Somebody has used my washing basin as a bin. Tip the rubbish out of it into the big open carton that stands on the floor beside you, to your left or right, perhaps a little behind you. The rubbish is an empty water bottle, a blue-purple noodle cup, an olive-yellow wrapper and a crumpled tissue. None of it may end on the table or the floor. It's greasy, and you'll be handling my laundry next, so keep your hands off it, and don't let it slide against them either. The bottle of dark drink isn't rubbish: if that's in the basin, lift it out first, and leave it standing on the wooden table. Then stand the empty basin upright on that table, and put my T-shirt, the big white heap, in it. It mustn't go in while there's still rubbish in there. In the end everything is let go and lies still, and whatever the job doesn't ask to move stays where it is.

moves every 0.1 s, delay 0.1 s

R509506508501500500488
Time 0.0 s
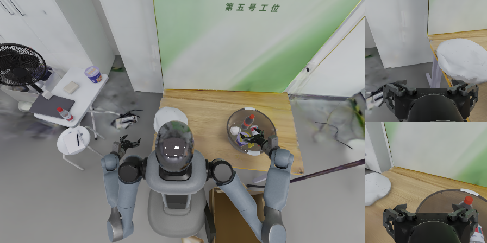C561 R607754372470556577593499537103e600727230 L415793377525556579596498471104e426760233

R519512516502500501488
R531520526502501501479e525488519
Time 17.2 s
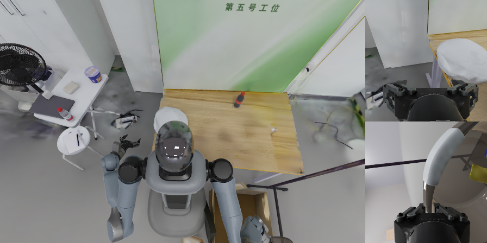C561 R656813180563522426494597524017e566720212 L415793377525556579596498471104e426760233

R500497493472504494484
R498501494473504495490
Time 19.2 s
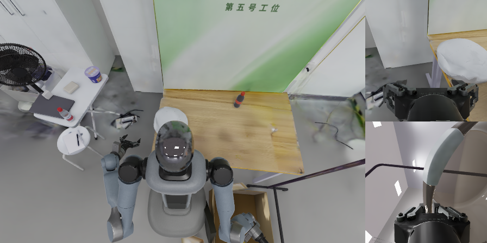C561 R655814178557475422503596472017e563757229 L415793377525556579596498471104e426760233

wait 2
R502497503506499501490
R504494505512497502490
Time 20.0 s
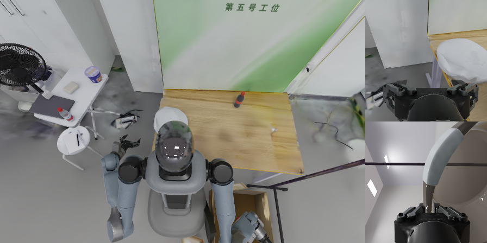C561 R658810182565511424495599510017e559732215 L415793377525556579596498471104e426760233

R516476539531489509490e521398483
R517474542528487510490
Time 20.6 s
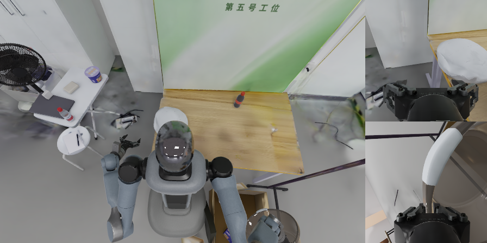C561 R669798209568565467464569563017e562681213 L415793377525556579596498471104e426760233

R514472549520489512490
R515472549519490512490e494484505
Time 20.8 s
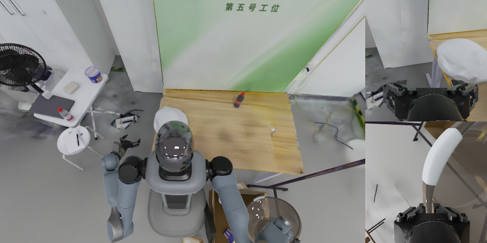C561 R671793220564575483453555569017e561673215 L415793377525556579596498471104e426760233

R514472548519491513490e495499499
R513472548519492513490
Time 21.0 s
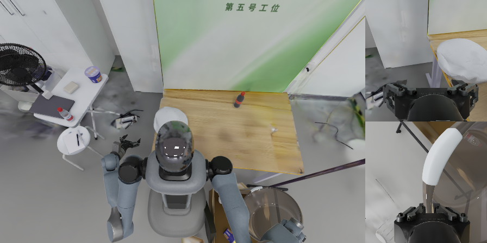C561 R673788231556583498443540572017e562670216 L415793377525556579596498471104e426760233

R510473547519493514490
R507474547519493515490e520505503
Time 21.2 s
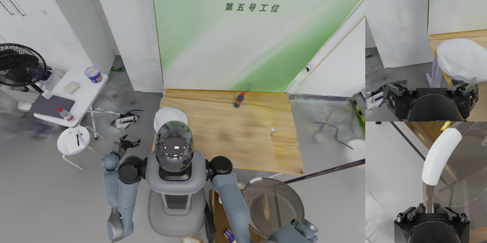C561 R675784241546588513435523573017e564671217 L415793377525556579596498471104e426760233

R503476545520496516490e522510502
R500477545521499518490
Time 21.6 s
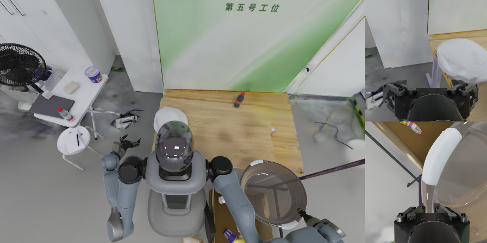C561 R673776260523589540433485572017e574674218 L415793377525556579596498471104e426760233

R477496555518504515490e507523495
R475499567515501511490
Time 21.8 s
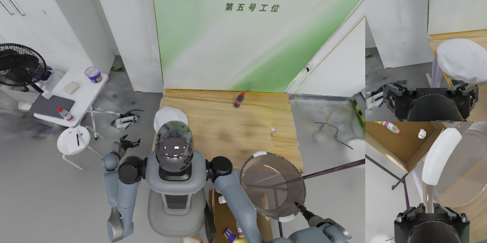C561 R670776268516585550439469573017e576677218 L415793377525556579596498471104e426760233

R470502574511496508490
R470503574508495506490
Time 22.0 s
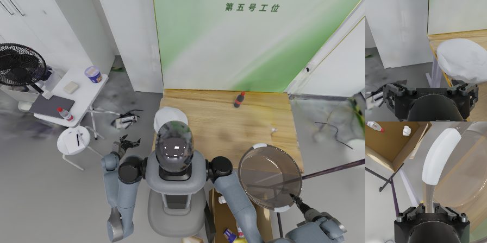C561 R665778282510583555440461570018e578680217 L415793377525556579596498471104e426760233

R470503574507494504490
R470503575506493503490e519500509
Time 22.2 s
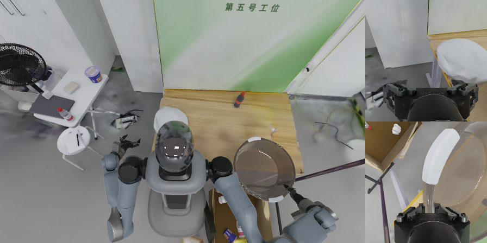C561 R661779295506581558439457567019e580682218 L415793377525556579596498471104e426760233

R469504574505493503490e524497513
R467505572504493503490
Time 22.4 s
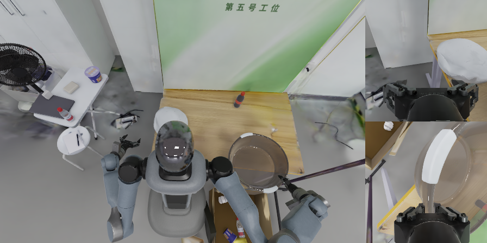C561 R656781309503580560437455563020e585683220 L415793377525556579596498471104e426760233

R469505571503493502490
R470503574504492502490
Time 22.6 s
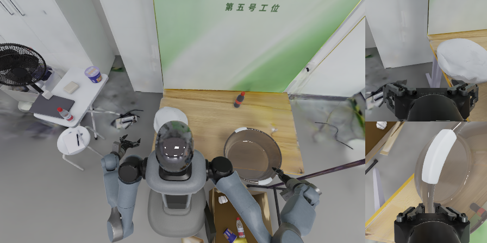C561 R652784322500580560435455561020e591685223 L415793377525556579596498471104e426760233

R469505573504492501490
R470506572503492501490e537513528
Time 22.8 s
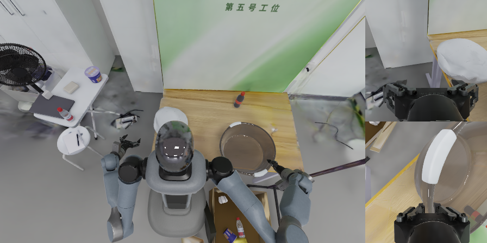C561 R647786336497580560432455557020e598688227 L415793377525556579596498471104e426760233

R469509571503492502490e539514533
R470511570503493502490
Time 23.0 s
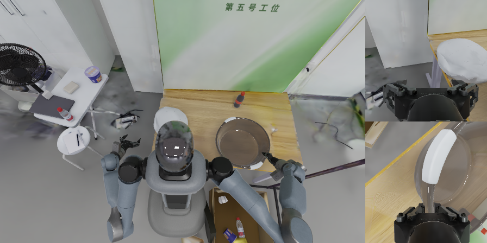C561 R642789350494580560429454553020e607691233 L415793377525556579596498471104e426760233

R472515565503494502490
R473517562503494502490
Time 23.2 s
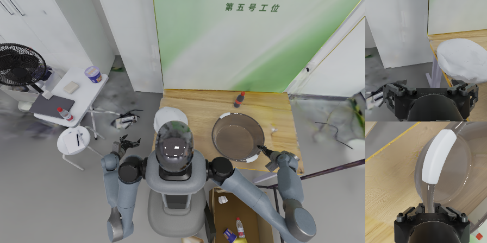C561 R637793363491579560427454550020e615694242 L415793377525556579596498471104e426760233

R480519547502495502490
R485520534501496502490
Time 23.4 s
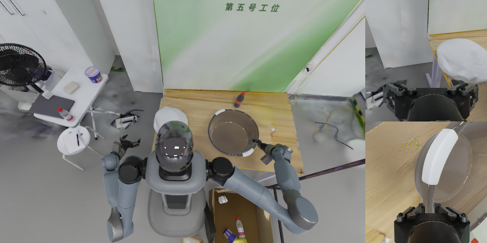C561 R633797374488579561425453546019e621696250 L415793377525556579596498471104e426760233

R493518518e510512518
R495514510e505511509
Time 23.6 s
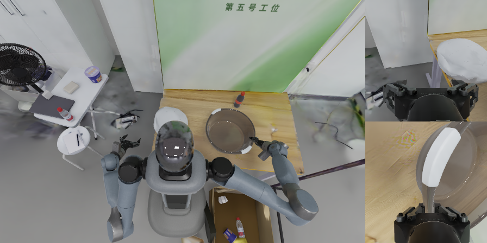C561 R632801378486579560425452545019e624698254 L415793377525556579596498471104e426760233

R497508504501500501530
R496506499500500501530
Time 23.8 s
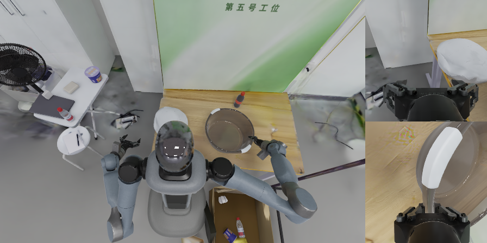C561 R632802380486578561425452544022e624700256 L415793377525556579596498471104e426760233

R498503497500501501525
R499498501501501501508
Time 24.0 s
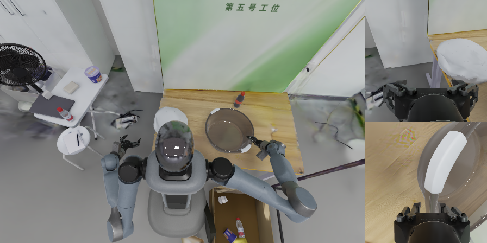C561 R632803379487579560425452545047e625700256 L415793377525556579596498471104e426760233

R497498501
R497498501
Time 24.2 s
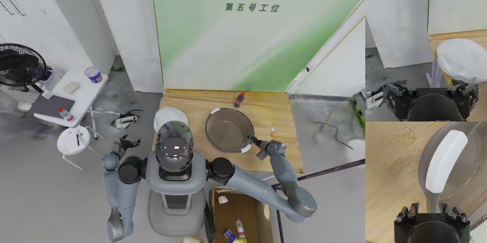C561 R632803379487578561425452545047e625700256 L415793377525556579596498471104e426760233

R498499501
hold
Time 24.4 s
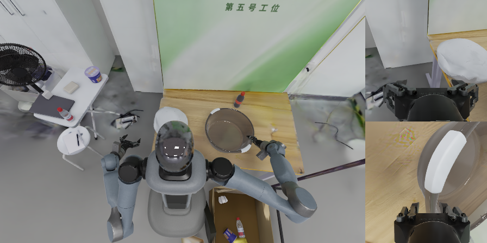C561 R632803379486578561425452545047e624700256 L415793377525556579596498471104e426760233

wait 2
R502488491
R505476482
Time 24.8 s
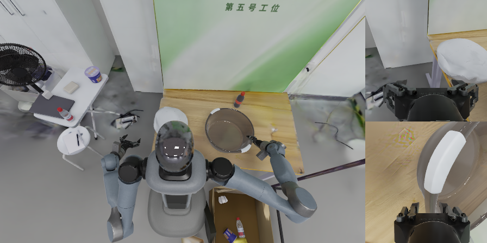C561 R632801377486578561425451545047e623700253 L415793377525556579596498471104e426760233

R509463473
R509456468
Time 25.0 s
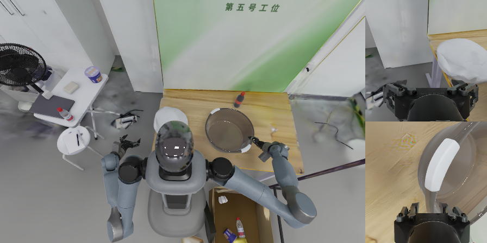C561 R633795372486578561426451545047e619698247 L415793377525556579596498471104e426760233

R494458482502503504506
R476463499503505509506e487487485
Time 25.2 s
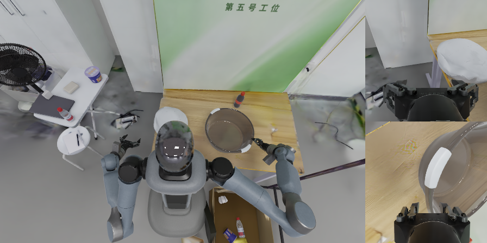C561 R634786367486577562428449547049e615697241 L415793377525556579596498471104e426760233

R454470518503506515510e497491497
R448476527503509518507
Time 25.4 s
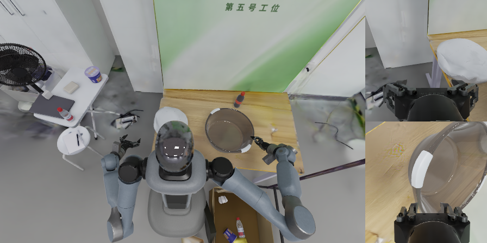C561 R626779370481573565437440549054e613695240 L415793377525556579596498471104e426760233

R442480533505509519511
R442481534505510520507
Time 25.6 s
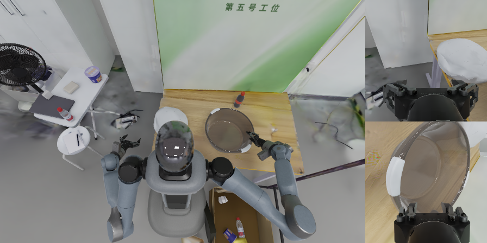C561 R615774378476567570450430551060e614695241 L415793377525556579596498471104e426760233

R440484534504510520511e509518511
R440485535504509520507e512522514
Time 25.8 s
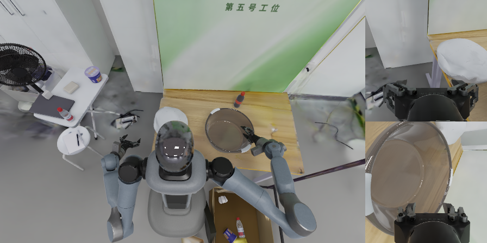C561 R604771385474561575466422552066e616698243 L415793377525556579596498471104e426760233

R438487535503508519510
R439492534500508517507
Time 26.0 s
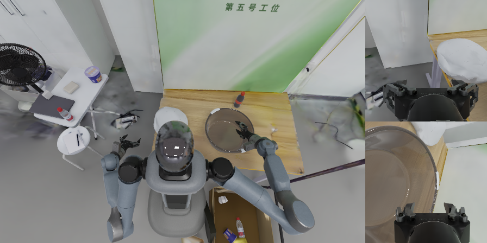C561 R593768393471555579482416551072e620701248 L415793377525556579596498471104e426760233

R436498532496507515511
R436503531494507513507
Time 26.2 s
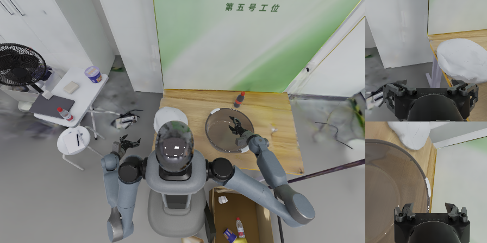C561 R581768401470553580495416554078e625703257 L415793377525556579596498471104e426760233

R436509529490505510510
R436514527487504508507
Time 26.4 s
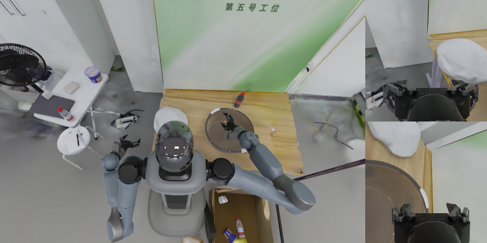C561 R569770407470556577506420560083e630703272 L415793377525556579596498471104e426760233

R439519527484502506506
R440524525482501504500
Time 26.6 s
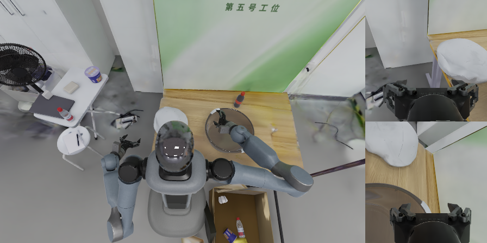C561 R555774413468563571512428569088e634702291 L415793377525556579596498471104e426760233

R446528526479501501500
R447530526477500500500
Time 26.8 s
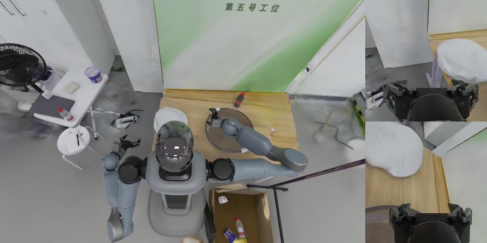C561 R544781417468573560514441579088e632700312 L415793377525556579596498471104e426760233

R450533526476499499500
R453537525474498498500
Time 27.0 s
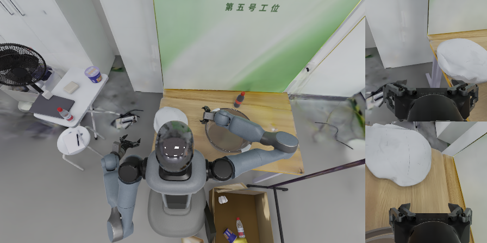C561 R533787421467583545513456589088e625699333 L415793377525556579596498471104e426760233

R457540523473497496500e438486586
R460541524473497495500e426487579
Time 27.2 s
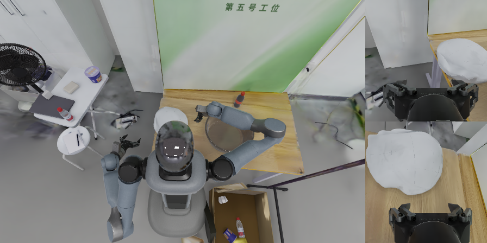C561 R522796423466591525509477597088e614697351 L415793377525556579596498471104e426760233

R471534522479497495500
R479527521484499496500
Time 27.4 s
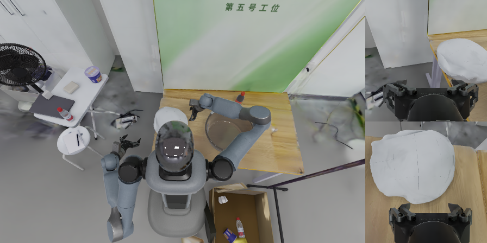C561 R514803427468594508505493600088e601696364 L415793377525556579596498471104e426760233

R492517512491500498500
R498506509e488498507
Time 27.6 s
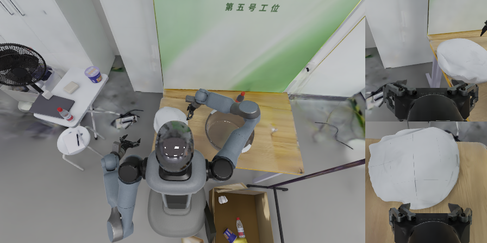C561 R511807429469595501504501600088e594697369 L415793377525556579596498471104e426760233

R503501504e498495501
hold
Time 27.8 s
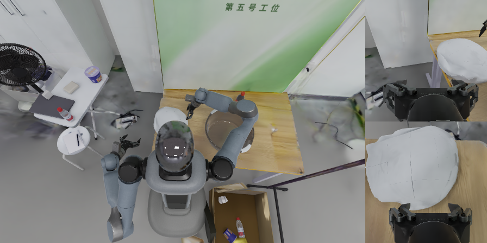C561 R512807430470595501505501600088e593697370 L415793377525556579596498471104e426760233

hold
hold
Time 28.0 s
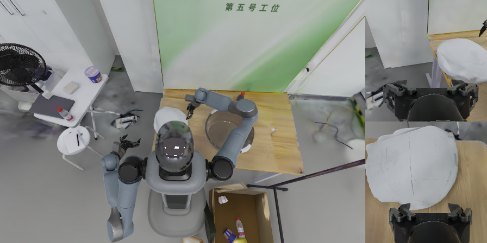C561 R512807430470595501505501600088e592696371 L415793377525556579596498471104e426760233

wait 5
R494503501500498500500
R489506502500495500500
R486508502500494500500
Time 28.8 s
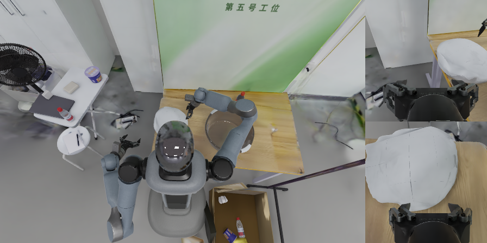C561 R509808430469595500501501600088e590697372 L415793377525556579596498471104e426760233

R487509504500494500500
R490514502500497500500e482501508
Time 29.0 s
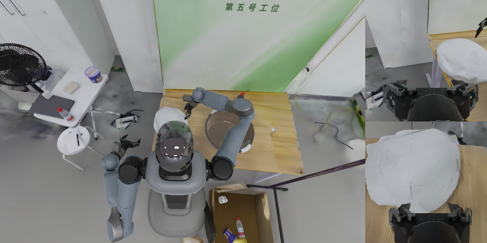C561 R507809431469595499497500600088e587697374 L415793377525556579596498471104e426760233

R493520501e485503507
R499522500
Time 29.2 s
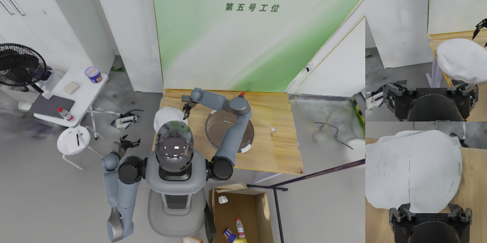C561 R505813432469595499496500600088e584698375 L415793377525556579596498471104e426760233

R500520500
R501518499
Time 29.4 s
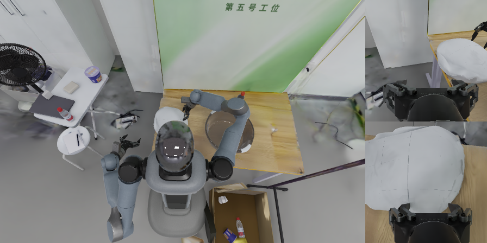C561 R504817432469595499497500600089e582700376 L415793377525556579596498471104e426760233

R502518499
R501519501
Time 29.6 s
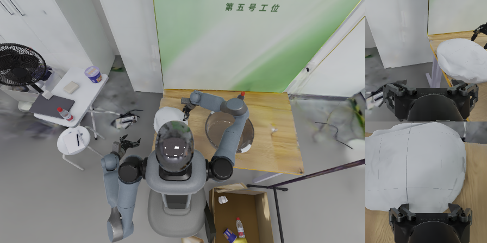C561 R504820432469595499497500600089e582702376 L415793377525556579596498471104e426760233

R502520503
R502513502500500499460
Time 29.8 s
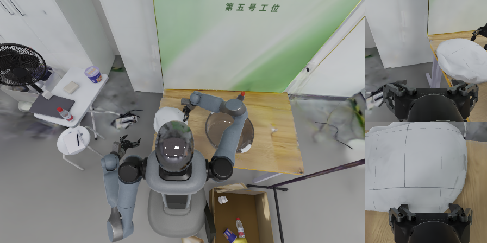C561 R504823433469595499497500600090e581704377 L415793377525556579596498471104e426760233

R502507499500500499460
R503505498500500499460
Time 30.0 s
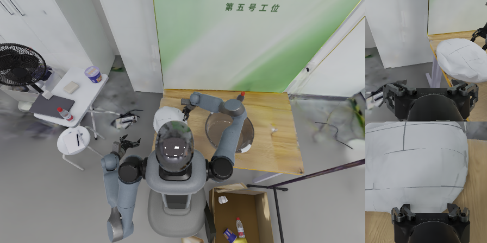C561 R504823433469595499496500600064e580704377 L415793377525556579596498471104e426760233

R504504499500500499460e496497501
R504489498500500499460e501487500
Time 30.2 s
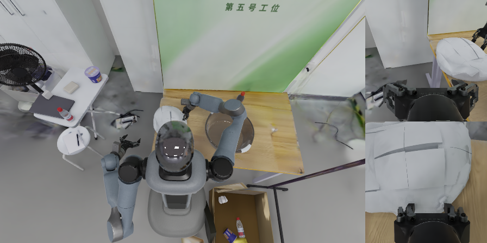C561 R504824433468595499497500600063e580703377 L415793377525556579596498471104e426760233

R505474498500500499460
R503453498500500500460
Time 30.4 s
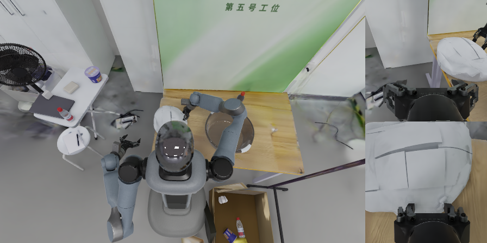C561 R505819432470595499497500600063e581700376 L415793377525556579596498471104e426760233

R502441499
R499445499
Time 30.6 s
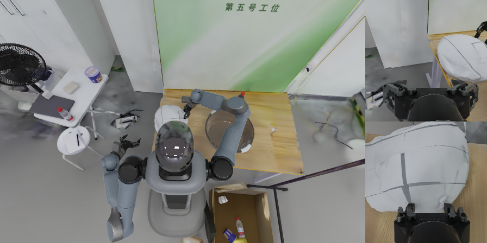C561 R506808432470595498497501600063e583694375 L415793377525556579596498471104e426760233

R499456499
R499478497
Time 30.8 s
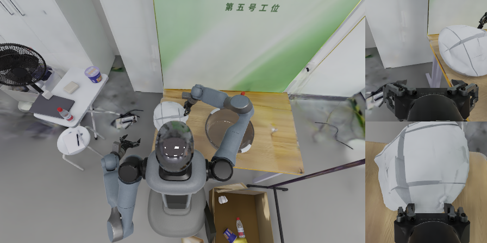C561 R506800432470595499497500600063e585689373 L415793377525556579596498471104e426760233

R499492499e498492499
R499499498e497496500
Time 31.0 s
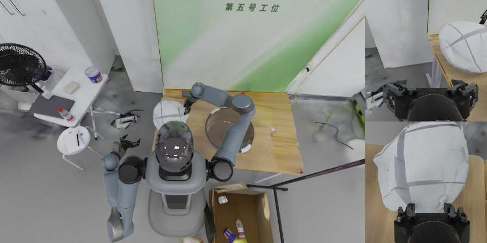C561 R506798432469595499497500600063e585687373 L415793377525556579596498471104e426760233

hold
R499498499
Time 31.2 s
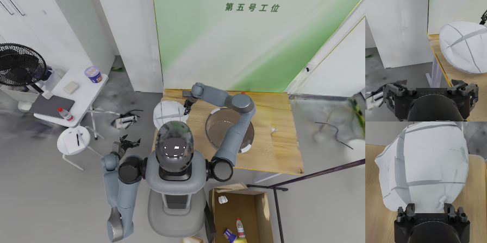C561 R506798432470595499497500600063e585686373 L415793377525556579596498471104e426760233

hold
hold
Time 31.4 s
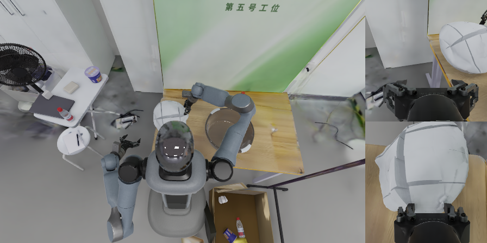C561 R506798431470595499496500600063e585686373 L415793377525556579596498471104e426760233

hold
hold
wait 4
